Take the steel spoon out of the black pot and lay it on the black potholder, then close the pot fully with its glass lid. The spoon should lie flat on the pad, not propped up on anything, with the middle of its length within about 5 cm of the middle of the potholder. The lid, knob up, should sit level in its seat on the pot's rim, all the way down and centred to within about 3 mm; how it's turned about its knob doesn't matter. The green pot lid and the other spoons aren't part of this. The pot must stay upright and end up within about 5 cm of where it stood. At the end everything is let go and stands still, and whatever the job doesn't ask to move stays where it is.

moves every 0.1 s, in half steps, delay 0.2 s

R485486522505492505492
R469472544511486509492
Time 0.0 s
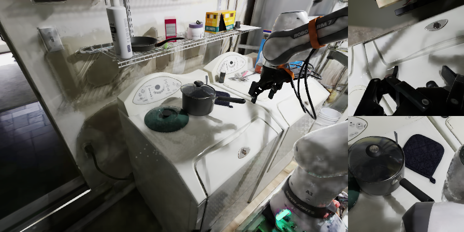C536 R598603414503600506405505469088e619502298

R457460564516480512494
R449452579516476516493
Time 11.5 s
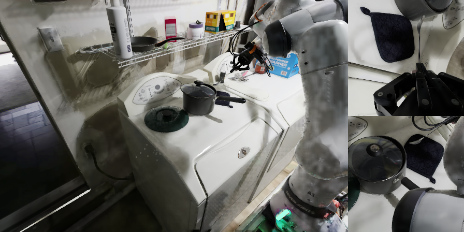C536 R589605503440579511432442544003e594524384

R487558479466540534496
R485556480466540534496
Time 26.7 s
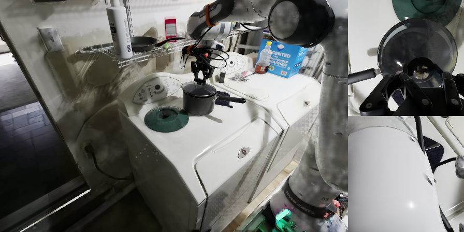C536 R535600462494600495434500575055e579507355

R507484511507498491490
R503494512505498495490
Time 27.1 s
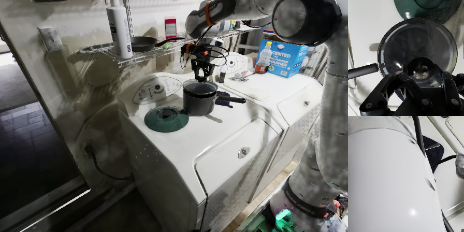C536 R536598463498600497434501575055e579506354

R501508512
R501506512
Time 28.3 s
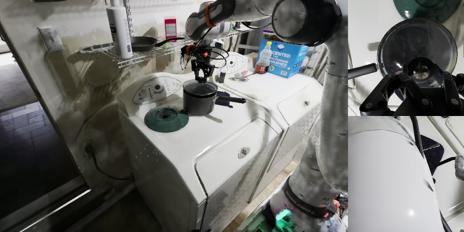C536 R536599463498600499434500575055e579506354

R501498506
R499498504
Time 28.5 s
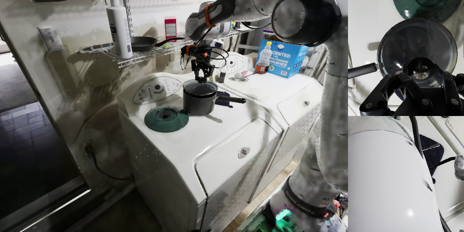C536 R536599464499600499434500575055e579507354

hold
hold
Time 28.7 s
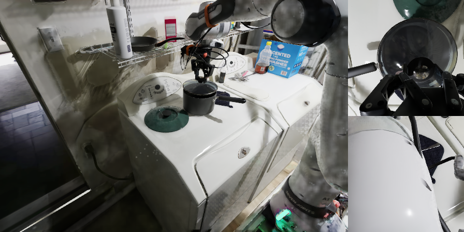C536 R536599464499600500434500575055e578507354

hold
hold
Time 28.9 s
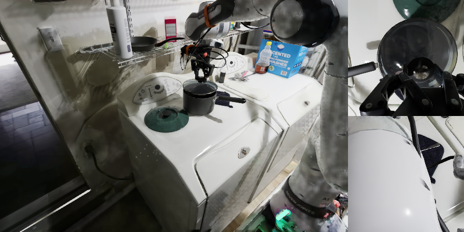C536 R536599464499600500433500574055e578507354

hold
R502506498
R502512498
R502518498
R502522498
R500524498
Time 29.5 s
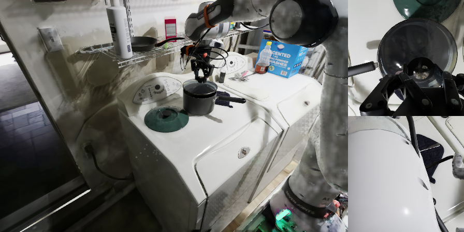C536 R536600464500600500433500574055e578507354

R500524498
R500520498
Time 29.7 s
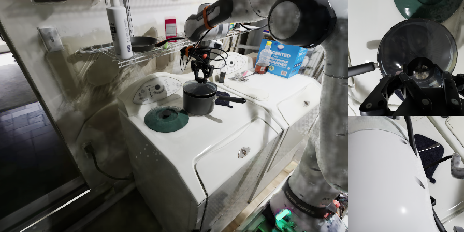C536 R536601464501600499433501574055e577507355

R498518498
R498518498
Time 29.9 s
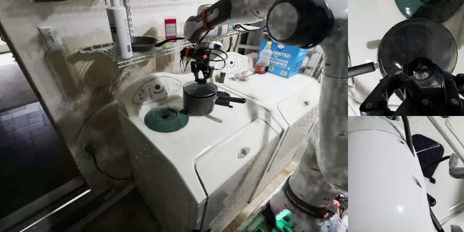C536 R536602464501600499433502574055e577508355

R498516498
R498516496
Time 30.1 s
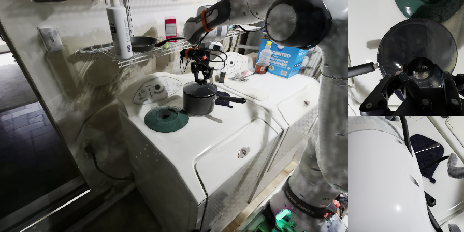C536 R536603465502600499433502574055e576508355

R498516496501502506490
R498516496501502506490
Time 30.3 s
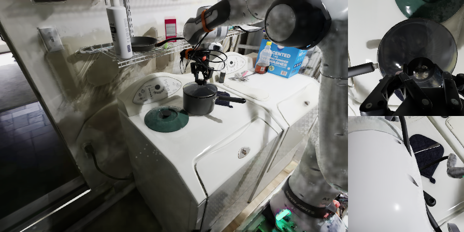C536 R536603465502600499433502574055e576508355

R496516497501502506490
R495514495501502506490
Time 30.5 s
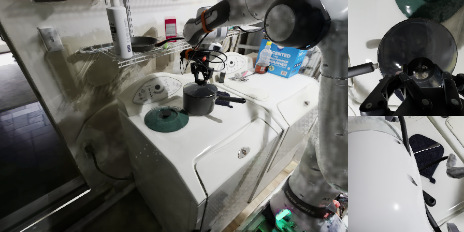C536 R536604465502600499433502574055e576508355

R495514495501502506490
R496514497501502506490
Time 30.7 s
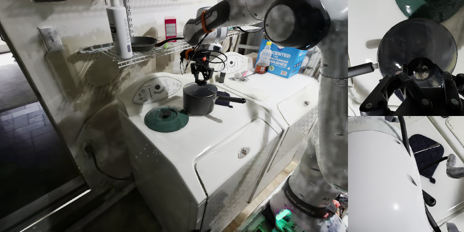C536 R536604465502600499433502574055e576508355

R496514497501502506490
R496514497501502506490
R497512494501502506490
R500510496
R499506494
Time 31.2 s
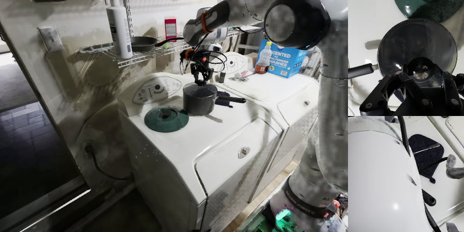C536 R536605465501600500433501574055e576508355

R499506492
R499506492
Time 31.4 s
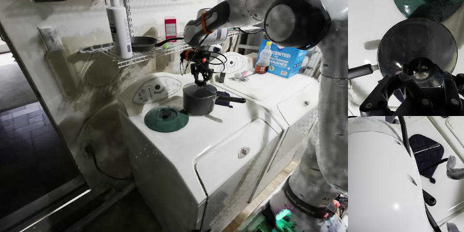C536 R536605465501600500433500574055e576508355

R499506492
R499506494
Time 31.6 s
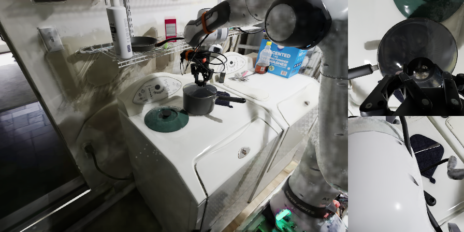C536 R536605465500600500433500574055e576508355

R497506494
R497508494
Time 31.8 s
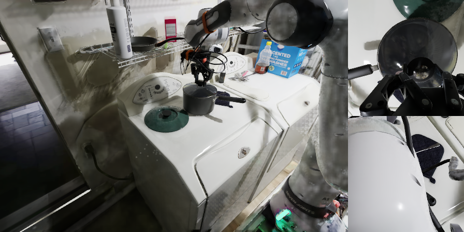C536 R536605465499600500433499575055e577508355

R497508494
R497508494
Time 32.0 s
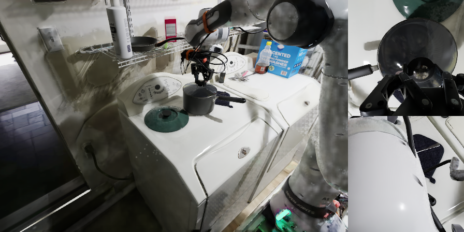C536 R536605465499600500433499575055e577508355

R497508494498500500521
R497508494498500500521
R497508494498500500521
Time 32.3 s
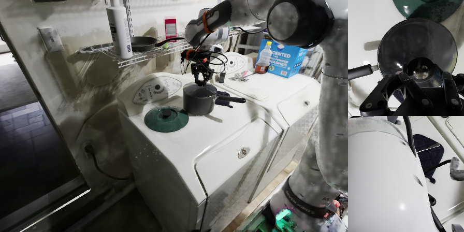C536 R536605465499600500433499575055e577508355

R500504496498500498514
R500496500500498498505
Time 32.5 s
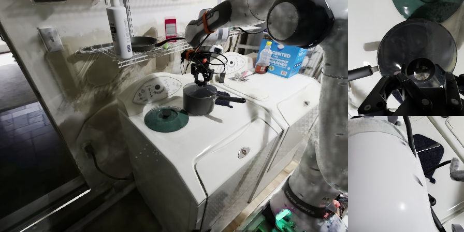C536 R536606464498600500434499575071e577508355

R500492504
R500492504
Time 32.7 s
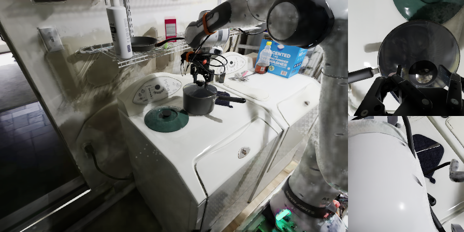C536 R536607464499600499434500575076e577508355

R500492504
R500492504
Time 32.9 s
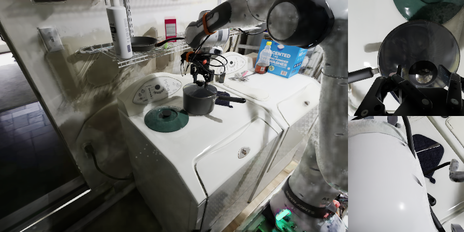C536 R536607464499600499433500575076e577508355

R500492504
R502494502
